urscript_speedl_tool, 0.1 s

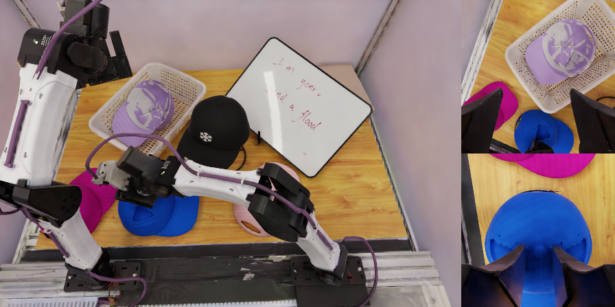R -265 748 277, -68 73 5, 7 -1 100, 28. L -318 500 495, -34 67 66, 92 8 39, 84. Camera 847, -1 87 49, 100 1 0

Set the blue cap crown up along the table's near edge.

speedl(in_tool([-0.003, -0.003, 0.000, 0.00, 0.00, 0.00]), a=5) # right
rq_move(255) # right
speedl(in_tool([0.004, -0.003, 0.001, 0.00, 0.00, 0.00]), a=5) # left
rq_move(0) # left
